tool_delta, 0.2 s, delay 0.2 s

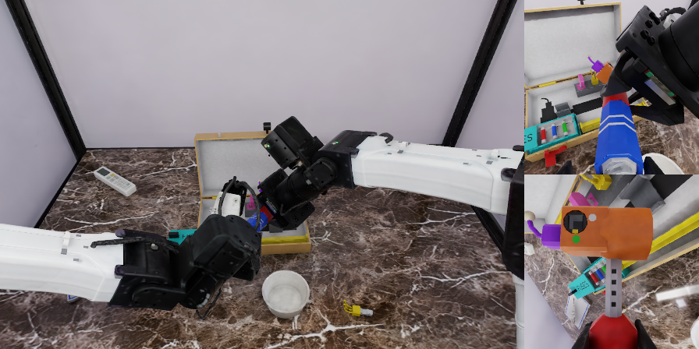R 3 519 491, -45 83 33, 63 55 -55, 30. L -38 486 408, 30 47 83, 95 -7 -30, 54. Camera 663, -1 65 76, 100 1 0

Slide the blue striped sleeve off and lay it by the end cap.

R500500500500500500488 L510507507498502498500
